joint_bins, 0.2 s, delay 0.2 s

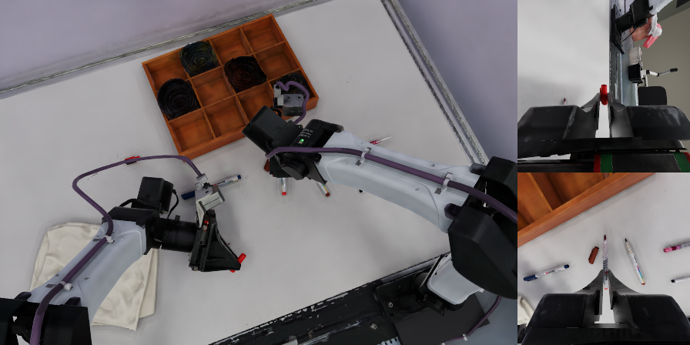R joints 32 108 73 -38 18 48, 340 -119 52, 40 -10 -91, -30 -95 -3, 9. L joints -25 113 58 -38 71 32, 185 46 66, -42 -85 -31, -56 -2 83, 13. Camera 152 4 755, 26 -9 -96, -34 -94 0

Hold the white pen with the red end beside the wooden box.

132 125 123 133 129 113 0 128 128 128 128 128 128 0
